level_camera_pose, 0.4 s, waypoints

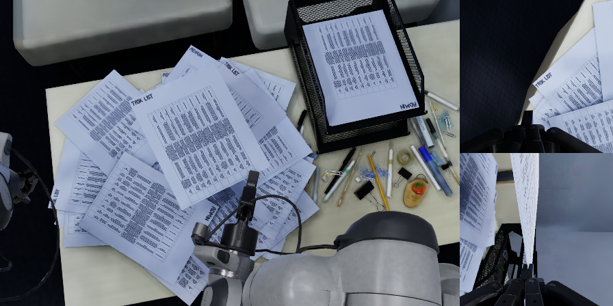R 51 1066 255, 22 3 97, 0 -100 3, 1. L -453 1089 213, 1 100 0, 78 0 62, 0. Camera 1261, 0 96 28, 100 0 0
R513767314522503597500400503001 L387772303501600500578500562000

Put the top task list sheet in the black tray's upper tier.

R545761336539501592500400501000 L387772303501600500578500563000
